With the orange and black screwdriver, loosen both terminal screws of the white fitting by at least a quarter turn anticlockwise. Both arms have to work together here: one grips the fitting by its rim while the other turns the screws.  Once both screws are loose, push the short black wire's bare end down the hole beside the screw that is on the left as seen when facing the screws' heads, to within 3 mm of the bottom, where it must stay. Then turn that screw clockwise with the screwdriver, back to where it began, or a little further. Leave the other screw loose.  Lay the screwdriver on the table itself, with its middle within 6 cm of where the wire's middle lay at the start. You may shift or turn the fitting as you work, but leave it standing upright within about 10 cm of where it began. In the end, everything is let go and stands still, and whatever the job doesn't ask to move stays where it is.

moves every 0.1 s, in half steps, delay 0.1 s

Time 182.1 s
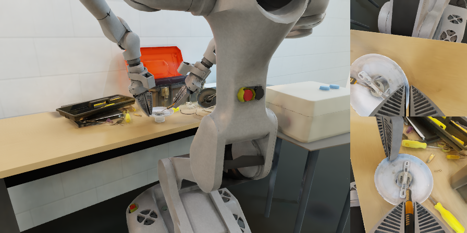C520 R498584522441580511484475596015e625500492 L470590508522597513430525434006e438449434

R500498500523488503490
R500498498523488503490
R498498498523488503490
R498498498523488503490
R498498498520488501490
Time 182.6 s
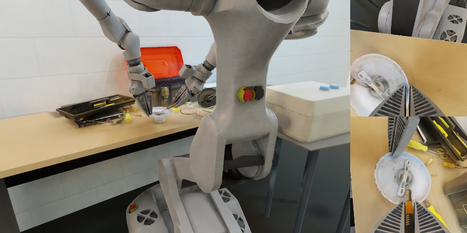C520 R498584523439576520476458587015e629501490 L470590508522597513430525434006e438449434

R498498498520488501490
R498500498514492502490
R499500496508494501490
hold
hold
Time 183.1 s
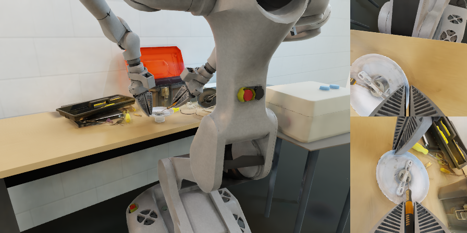C520 R498584523437573526470447579015e631501488 L470590508522597513430525434006e438449434

hold
hold
R500500498502498502490
R500500498506496501490
R500500498514494502490
R498500498518490501490
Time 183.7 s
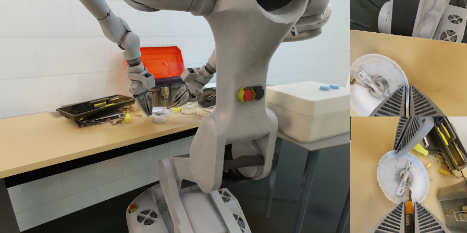C520 R498583523435571527468442575015e632501487 L470590508522597513430525434006e438449434

R498498500520488501490
R500498500523488503490
R500498500523488503490
R500498500523488503490
R498498500521488503490
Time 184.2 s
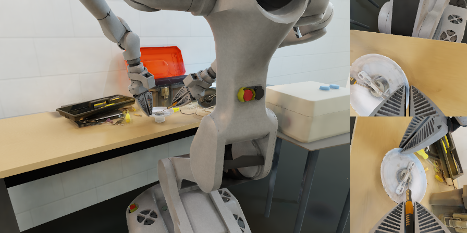C520 R498583523431565533462430560015e635502485 L470590508522597513430525434006e438449434

R498498498521488503490
R498500500514492502490
R500500498508496501490
hold
hold
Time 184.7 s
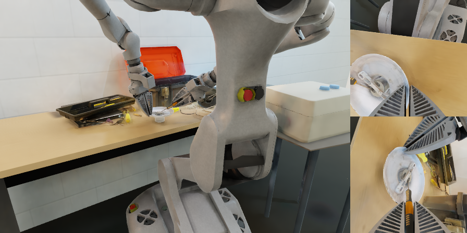C520 R497583523428560536459422548015e637503483 L470590508522597513430525434006e438449434

hold
hold
R500500502504498499490
R500500502506498501490
R500498500512494502490
R500498500518490501490
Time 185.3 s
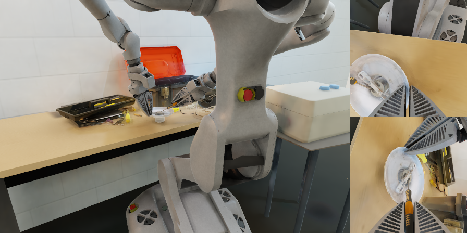C520 R498583523427557537459420543015e638503482 L470590508522597513430525434006e438449434

R498500498522488501490
R498500500523486503490
R498500500523486503490
R500500500520488501490
R500500500520488501490
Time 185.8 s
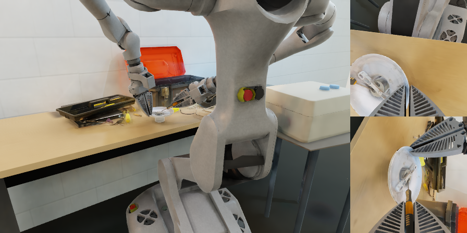C520 R497583523422549539457413524015e640504480 L470590508522597513430525434006e438449434

R500500500520488501490
R500500500516492502490
R500500500510496501490
hold
hold
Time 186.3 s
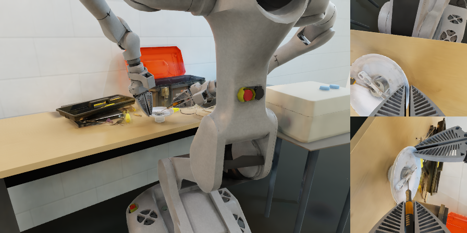C520 R497582523419543540457410510015e641505478 L470590508522597513430525434006e438449434

hold
hold
R500502500502498500490
R500502500504496501490
R498502498510494501490
R500502498514492500490
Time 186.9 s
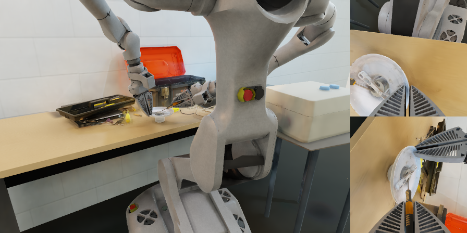C520 R497582523418542540457410506015e641505478 L470590508522597513430525434006e438449434

R500500498514490502490
R500500500514490502490
R500502498510494501490
R500502498506496499490
hold
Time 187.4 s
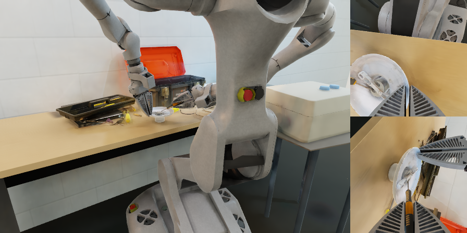C520 R497582523415537539458410493015e641505478 L470590508522597513430525434006e438449434

hold
hold
hold
R502500500
R506498501
R508494503
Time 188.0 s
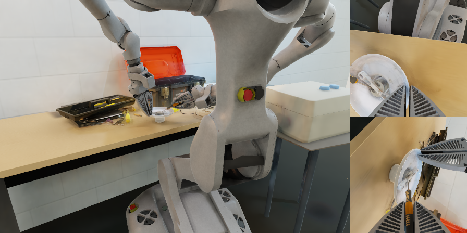C520 R497583522415537538458410492015e641505478 L470590508522597513430525434006e438449434

R510492503
R510492503488508500490
R508492501474516500490
R505488503467518499490
R506488503467518499490
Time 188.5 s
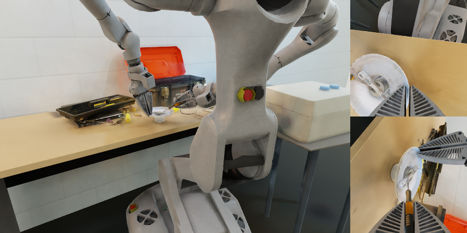C520 R500582523418542539457410506015e643504477 L470590508522597513430525434006e438449434

R506488501465518499490
R506490501465518499490
R506490501467518499490
R506490499467518497490
R504492497467518497490
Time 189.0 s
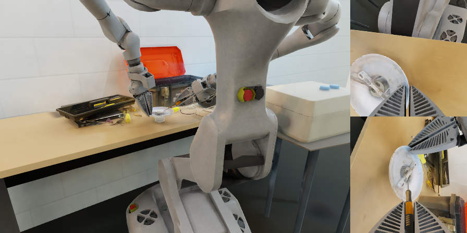C520 R502581523425556537459418540015e642501478 L470590508522597513430525434006e438449434

R500494498467518499490
R499496496467518499490
R499496494467516497490
R501496496467518497490
R500496498467518497490
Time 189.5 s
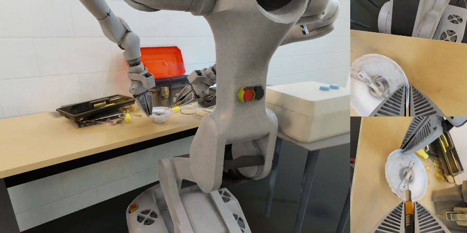C520 R502581521432568529466436569015e639499482 L470590508522597513430525434006e438449434

R501500496467518497490
R499498496469518496490
R501498494467518497490
R499498494467516499490
R501500496467518499490
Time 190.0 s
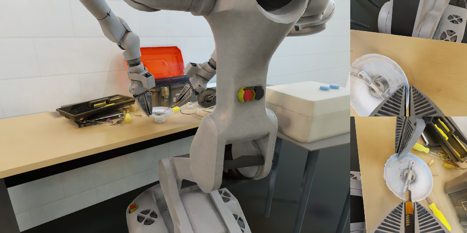C520 R503581519438577517479463591014e633497488 L470590508522597513430525434006e438449434

R501500496467518497490
R501500494467518497490
R499498496467518497490
R497500496465518497490e474512514
R497500496465518497490e471516512
